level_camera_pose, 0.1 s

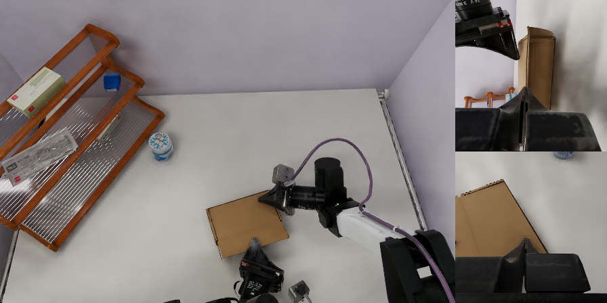R 101 848 301, -92 33 20, 20 -2 98, 0. L 83 852 183, 38 24 89, 11 95 -30, 1. Camera 918, 1 89 46, 100 -1 0
R525712325408533520520498598000 L521713296538524589511595470001

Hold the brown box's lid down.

L521713296538524589511595470016
